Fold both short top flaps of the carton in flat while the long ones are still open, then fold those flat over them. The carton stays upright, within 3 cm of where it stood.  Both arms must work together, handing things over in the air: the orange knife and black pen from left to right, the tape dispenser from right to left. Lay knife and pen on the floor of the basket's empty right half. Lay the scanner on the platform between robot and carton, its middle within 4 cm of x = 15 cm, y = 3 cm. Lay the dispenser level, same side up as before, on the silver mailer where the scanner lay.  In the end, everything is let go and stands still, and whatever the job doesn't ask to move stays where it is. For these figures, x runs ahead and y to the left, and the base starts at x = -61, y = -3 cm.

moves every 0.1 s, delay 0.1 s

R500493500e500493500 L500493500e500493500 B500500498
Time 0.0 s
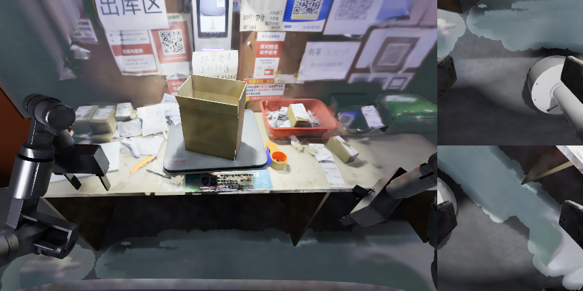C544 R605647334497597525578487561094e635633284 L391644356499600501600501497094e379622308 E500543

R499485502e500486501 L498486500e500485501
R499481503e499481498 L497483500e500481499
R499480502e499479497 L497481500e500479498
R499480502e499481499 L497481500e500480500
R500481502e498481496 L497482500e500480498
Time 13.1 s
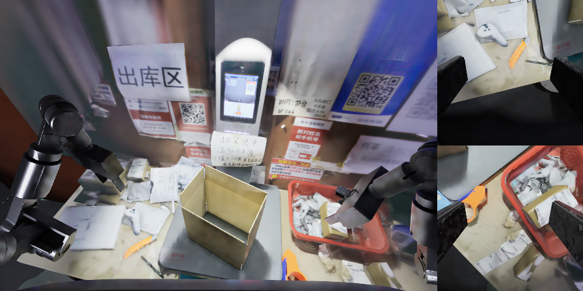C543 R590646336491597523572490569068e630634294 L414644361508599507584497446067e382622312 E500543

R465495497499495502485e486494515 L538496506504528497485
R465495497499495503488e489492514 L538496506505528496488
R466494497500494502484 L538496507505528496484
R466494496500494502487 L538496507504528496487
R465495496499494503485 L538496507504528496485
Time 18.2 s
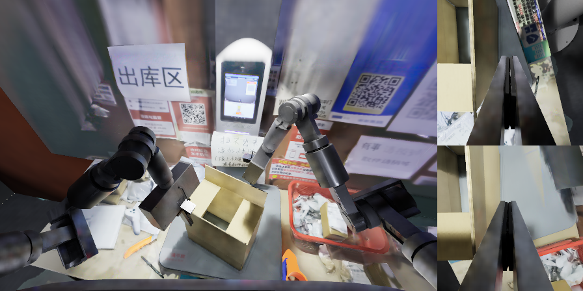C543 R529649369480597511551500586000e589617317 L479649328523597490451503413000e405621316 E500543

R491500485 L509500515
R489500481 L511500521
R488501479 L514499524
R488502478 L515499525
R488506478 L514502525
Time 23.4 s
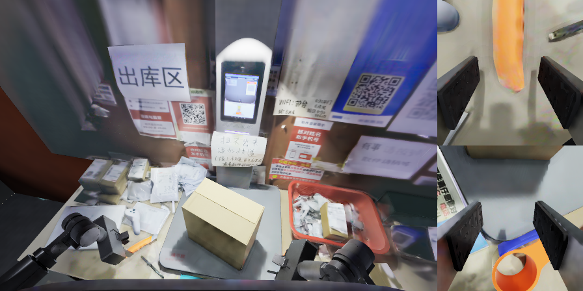C543 R551703315477591533555484582045e622656238 L407730339520597513555500416052e362648256 E500543

L503512502
L502506501
hold
hold
hold
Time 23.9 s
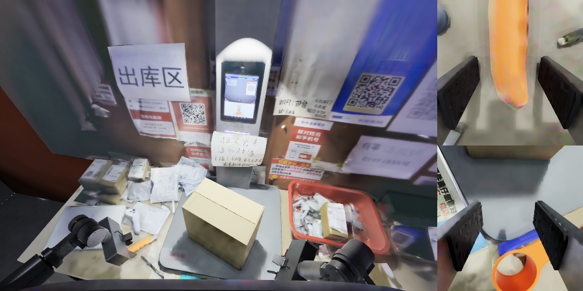C543 R551703315477591533555484582045e622656238 L408733339520597513555499416052e364649257 E500543

hold
L500500500
L499501500
L500502500
L500502500
L500502500
L500502500
L500502500
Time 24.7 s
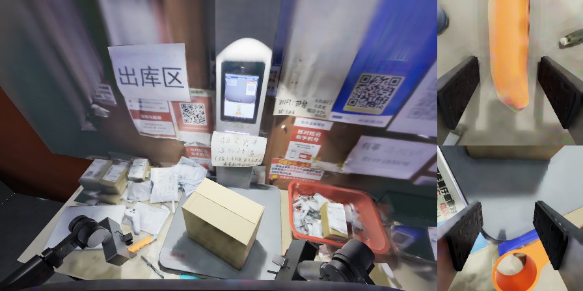C543 R551703315477591533555484582045e622656238 L408734340520597513555500416052e364649257 E500543

L500502500
L500500500
hold
hold
hold
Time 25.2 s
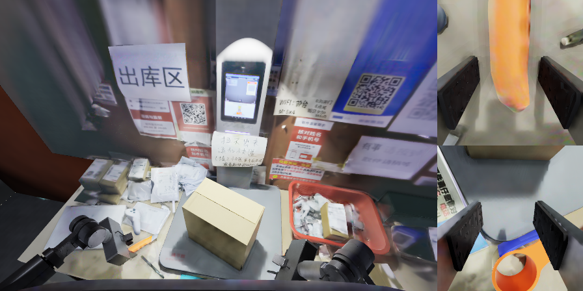C543 R551703315477591533555484582045e622656238 L408734340520597513555500416052e364649257 E500543

L500500500500500500460
L500500500500500500460
L500500500500500500465
L500500500500500500468
L500500500500500500468
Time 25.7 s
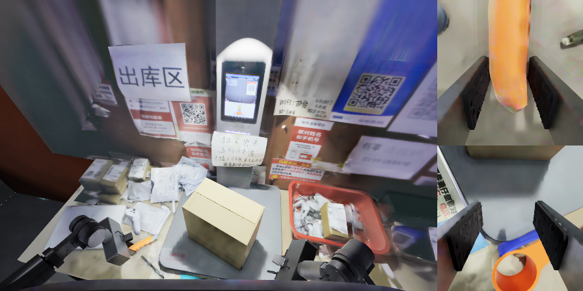C543 R551703315477591533555484582045e622656238 L408734340520597513555500416033e364649257 E500543

L500500500500500500468
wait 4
L500495500
L500489500
L500478500
L500470500
L501467500500501500490
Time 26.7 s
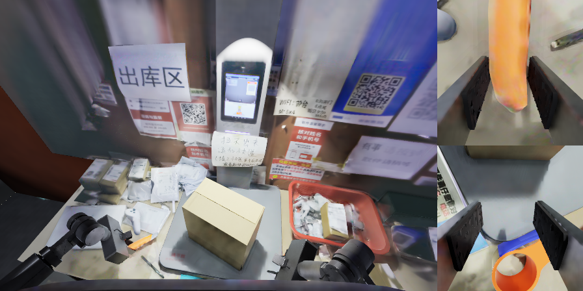C543 R551703315477591533555484582045e622656238 L408726340520597513554500416033e363648258 E500543

L503467500500503500490
L515476500501510500490
L525485499503517501490
R493500497 L533492499503523501490
R485500494 L538497499503526501490
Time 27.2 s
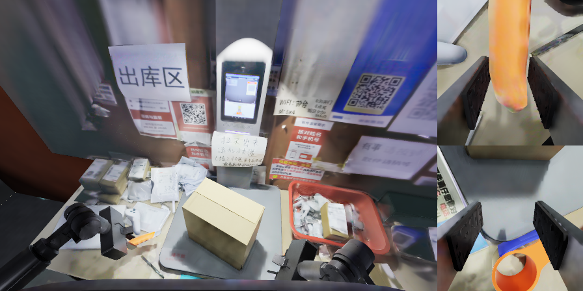C543 R551703315477591534555484582045e619656237 L417715340522597511533504406033e362646264 E500543

R468500487501499499500e470505491 L540498499504527501490
R455501481e460506489 L541498499504527500490
R446501476 L541498500504527499490
R445501477501498500500 L541498499504528499490
R444501480 L541498498504527499490
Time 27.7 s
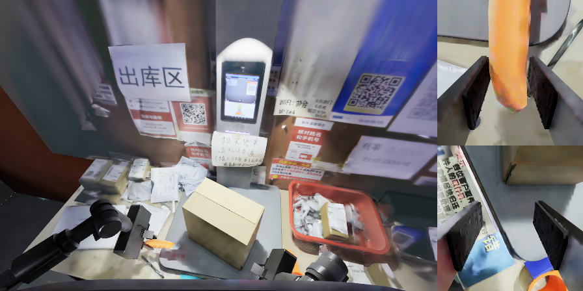C543 R528704306478591534553482583045e602658234 L439715339526596506481511402033e367645274 E500543

R445501484501499499500 L541498499504526499490
R444500498501499499500 L541499490506521498490
R444500510501498499500 L540499482507516496490
R449500522505499497500 L543501477509509495490
R452501527508499495500 L546502477511503494490e528526455
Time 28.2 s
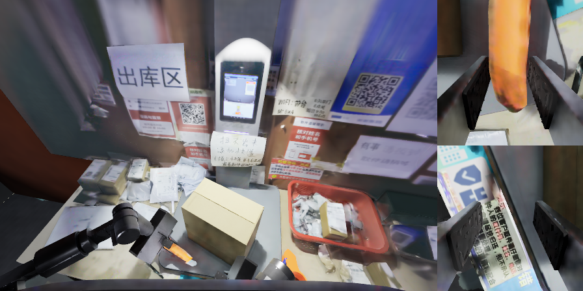C543 R501706306481591537551478583045e581656237 L460714333533594508451524416033e374646277 E500543

R465501521508499496500 L537502482508501495490e529524457
R477500514507499497500e484495518 L527502488505499496490
R489500507504500498500e494497513 L513501496503499498490
R497499504 L502500499
hold
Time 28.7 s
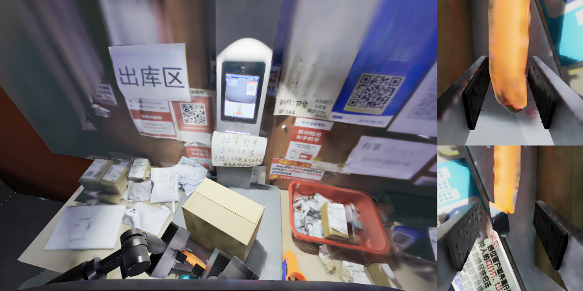C543 R490707313485588545549467581045e570654244 L472716327538591516452534419032e382653265 E500543

hold
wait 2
R498506502500501500500
R496512503501503499500
R495518506501503499500
R494521509500502500500e496498511
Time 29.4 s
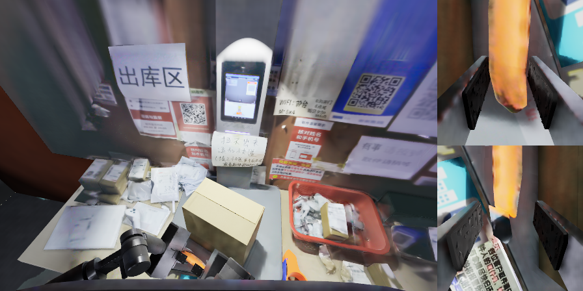C543 R489712314487588546551466579045e569653245 L472715327538591516452534419032e382653264 E500543

R496517508e500498513
R498510506
R499504503501500500460
R499501501500500500460
R499500500500500500474
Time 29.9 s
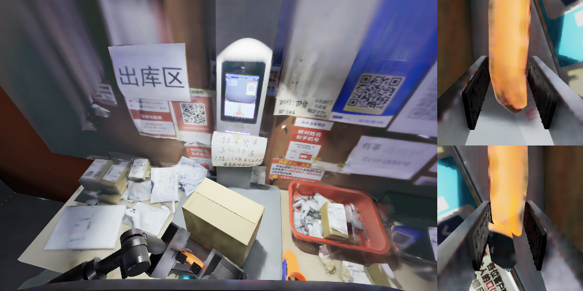C543 R488717317488587547552466578026e568653248 L472716327538591516452534419032e382653264 E500543

R500500500500500500475
R500500500500500500475
R500500500500500500475
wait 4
L500500500500500500516
L500500500500500500516
L500500500500500500512
hold
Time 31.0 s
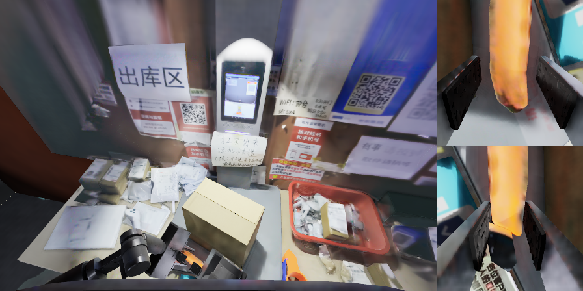C543 R488717317488588547552466578026e569653247 L472716327538591516452534419048e382653264 E500543

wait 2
R506496493498500501490 L499497500
R512492487496500502490 L498494499
R527485475493501504490 L495489498
R537479466491501506490 L493486497e504502493
R549482464491502505490e548511480 L487487500497501502500e505501498
